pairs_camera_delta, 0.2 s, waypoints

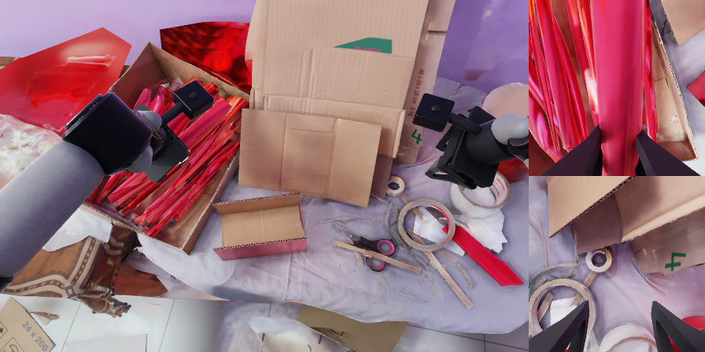R 282 -25 601, -25 19 95, 46 -84 29, 50. L -155 -36 609, 9 13 99, 68 71 -16, 20. Camera 664, -10 -43 -90

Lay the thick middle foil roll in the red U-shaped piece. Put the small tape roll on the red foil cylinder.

R: position x=-11 y=+11 z=+20 rotation rx=-2.3 ry=-3.6 rz=-6.9 grip=+2 | L: position x=+0 y=+0 z=+0 grip=-6
